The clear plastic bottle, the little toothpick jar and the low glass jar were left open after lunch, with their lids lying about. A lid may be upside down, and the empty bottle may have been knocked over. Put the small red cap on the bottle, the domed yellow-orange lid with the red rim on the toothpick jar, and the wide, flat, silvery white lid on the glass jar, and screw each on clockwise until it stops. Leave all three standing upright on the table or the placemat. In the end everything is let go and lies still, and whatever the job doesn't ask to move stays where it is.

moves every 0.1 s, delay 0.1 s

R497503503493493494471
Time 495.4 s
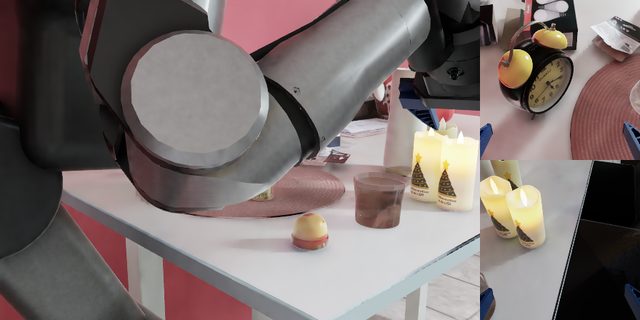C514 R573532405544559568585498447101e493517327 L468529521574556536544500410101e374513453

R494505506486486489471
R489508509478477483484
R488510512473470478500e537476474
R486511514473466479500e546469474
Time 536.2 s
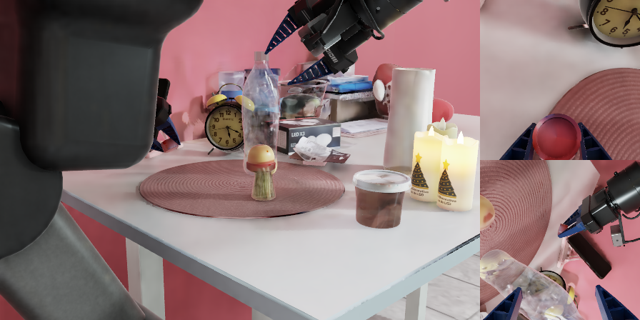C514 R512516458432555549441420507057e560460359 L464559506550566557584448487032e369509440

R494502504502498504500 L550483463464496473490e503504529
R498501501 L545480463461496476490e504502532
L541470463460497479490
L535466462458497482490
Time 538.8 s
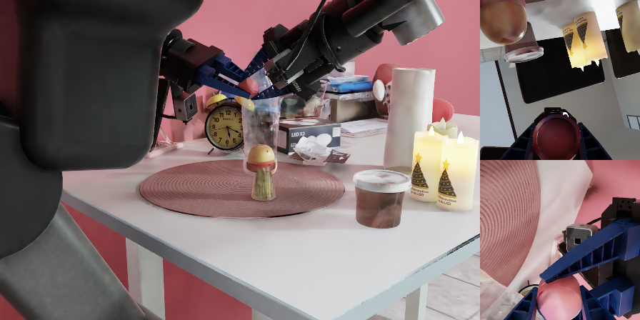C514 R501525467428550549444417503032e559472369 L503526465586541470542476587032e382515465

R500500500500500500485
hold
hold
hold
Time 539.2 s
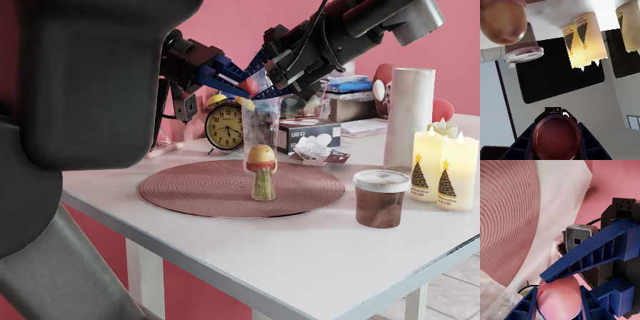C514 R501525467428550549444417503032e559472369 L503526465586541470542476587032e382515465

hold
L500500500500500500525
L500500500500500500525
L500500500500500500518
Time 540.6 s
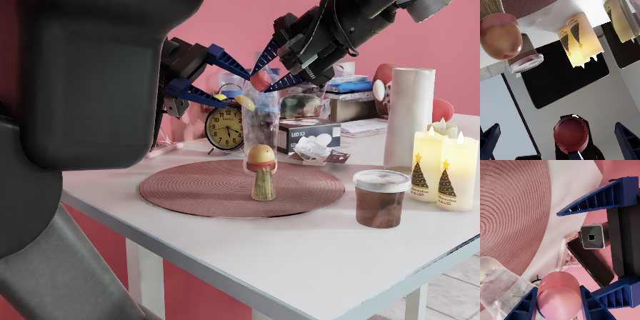C514 R508522465435561545435424509032e559464370 L496527469588541475544451575093e374511461

R528467523485494461490 L492525507543509490500
R526466524483492463490e472450569 L493521510544509491500
R516457528481491466490e454457579 L496512512544509493500
R504449532480492470490 L498507515544508495500
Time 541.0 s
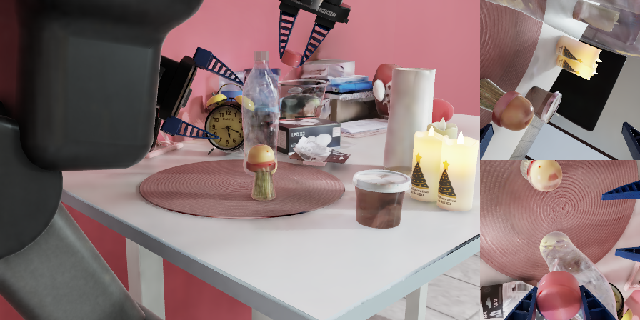C514 R521509473480597515404478516032e549440395 L493536474592539492540409512100e369507454

R498467525487494480490 L500501516545508496500e492489508
R497489516493497490490 L501499517545508497500e492488512
R502504505496499495490 L501498516546509499500
R501506502 L501499517546508501500
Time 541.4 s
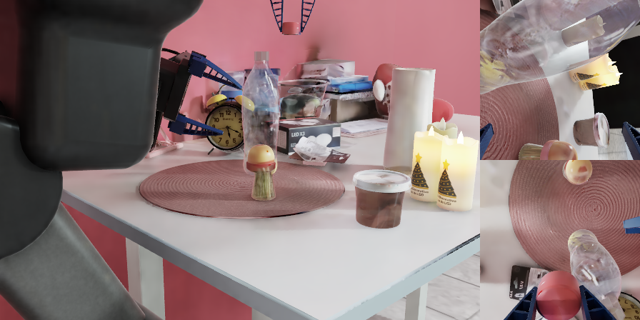C514 R520502480499600501401498512032e533432414 L493536481593536506534419452100e366505455

R501504500 L502498516545507502500
Re496494500 L502497516545506503500
Re496493500 L502497514539505504500
R502498501 L501498512532504504500e501501500
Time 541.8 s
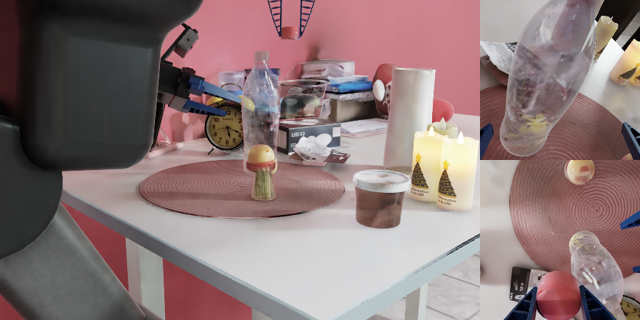C514 R520503480500600500401500512032e531431415 L493536490593531521529477407100e366505455

L501497508522502503500e500500502
L501499504514502503500
L501499501506501501500
hold
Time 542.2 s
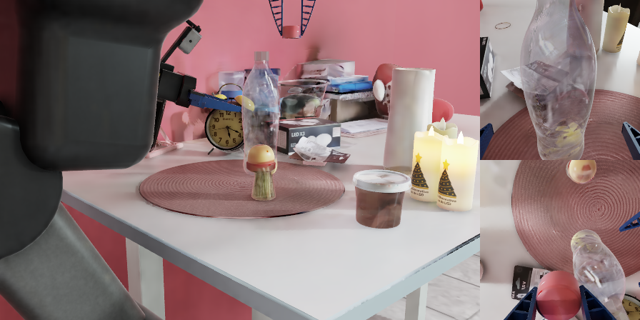C514 R520503480500600500401500512032e531431415 L493535492592530526527500404100e367505455

hold
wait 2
L510500502501500499500
L519501504501500497500
L527503506501501497500
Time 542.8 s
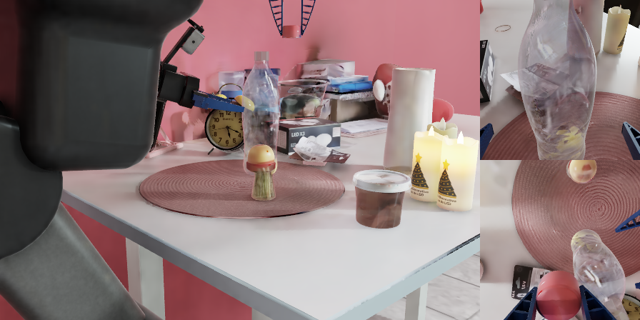C514 R520503480500600501401500512032e531431415 L496536493592528526527501404100e369507455

L530506507501501498500
L525505506
L518505504
L512504503
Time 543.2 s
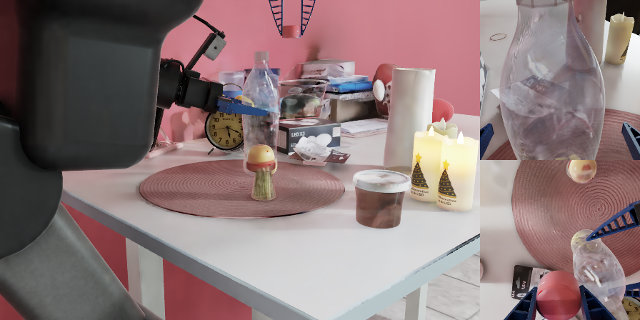C514 R520503480500600501401500512032e531431415 L506538495593526526526501404100e378514458

L508503502
L504501501500500500460
L501500501500500500460
L500500501500500500464
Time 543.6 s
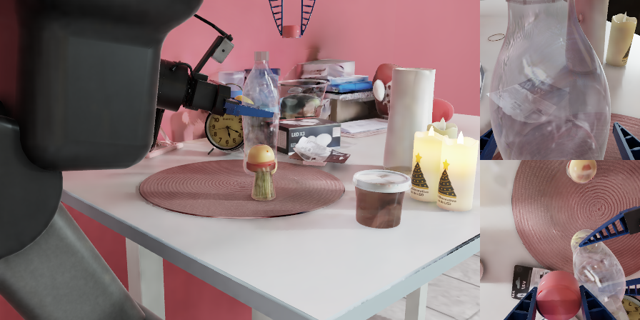C514 R520503480500600501401500512032e531431415 L509539496593526526526501404078e381516459

L500500500500500500481
L500500500500500500482
L500500501500500500482
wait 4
L500496500
L501491499
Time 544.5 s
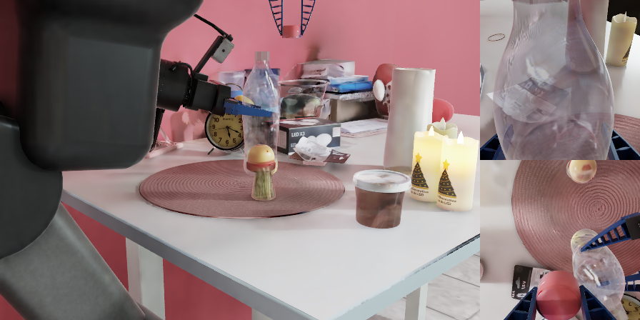C514 R520503480500600501401500512032e531431415 L509539496593526526526501404069e382517458

L509491486
L516493474
L521496464
L522499463
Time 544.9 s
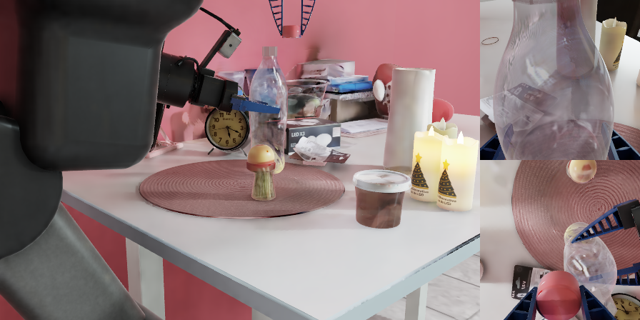C514 R520503480500600501401500512032e531431415 L514536488593526526527501404069e386521451

L520501466
L518502470e516506480
L510506482e507503493
L505506491
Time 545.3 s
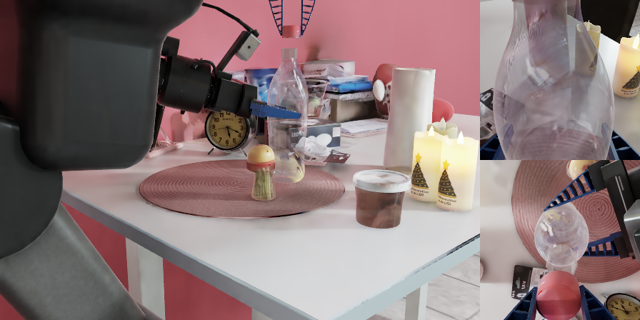C514 R520503480500600501401500512032e531431415 L521537477593526526527501404069e392524442

L501505498
L501503499
hold
Le499500504
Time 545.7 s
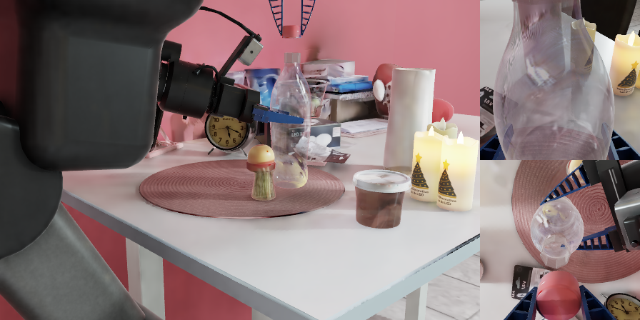C514 R520503480500600501401500512032e531431415 L521539476593525526526501404069e393524441

Le499500504
hold
hold
hold
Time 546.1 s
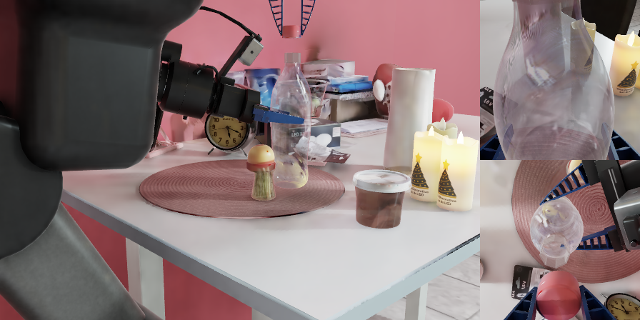C514 R520503480500600501401500512032e531430414 L521539476593525526526501404069e392524442

R500505494
R500509489
R502511487
R502511488499501501490
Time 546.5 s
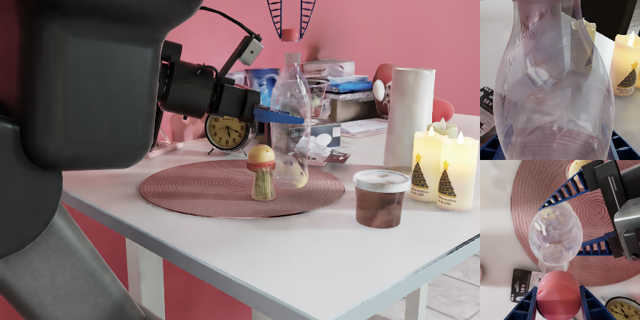C514 R520506477500600501401500512032e533430412 L522539476593525526526501404069e392524442

R502510493
R502508498
R501508499
R500508499
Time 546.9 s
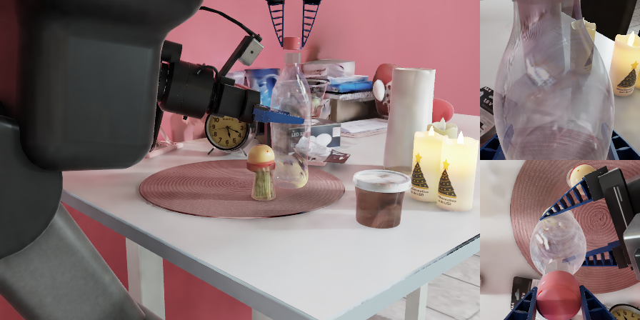C514 R520508476499600500401499512032e535431411 L522539476593525526526501404069e392524442

R500508499
R500508500
R500508500
R500508500
